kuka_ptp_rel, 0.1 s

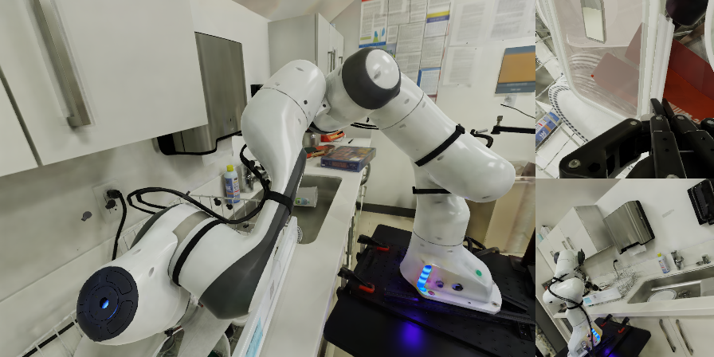R joints 32 46 37 -91 -62 92 94, 431 449 249, 39 -55 -74, 20 83 -51, 3. Camera 46 682 690, 55 -75 -36, -82 -57 -7

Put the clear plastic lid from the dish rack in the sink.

PTP_REL {A1 -0.03, A2 -0.03, A3 0.01, A4 -0.05, A5 0.01, A6 0.03, A7 0.02}
GRIP(0.3)
